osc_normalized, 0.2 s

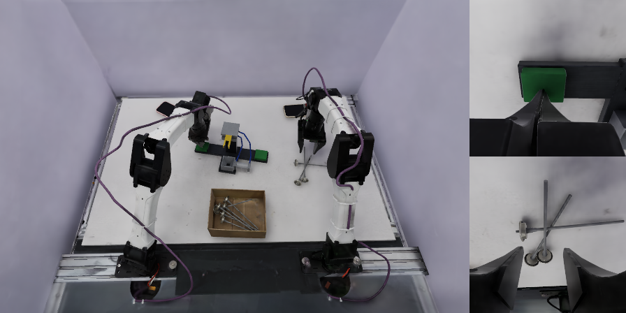R 404 -280 77, -2 -1 -100, -15 -99 1, 49. L 467 145 42, 30 -6 -95, -18 -98 0, 0. Camera -158 15 926, 53 -1 -85, -2 -100 0

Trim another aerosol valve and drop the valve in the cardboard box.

[-0.008, -0.008, -0.083, 0.009, 0.016, -0.001, 0.26, 0.000, 0.000, 0.000, 0.000, 0.000, 0.000, 1.00]
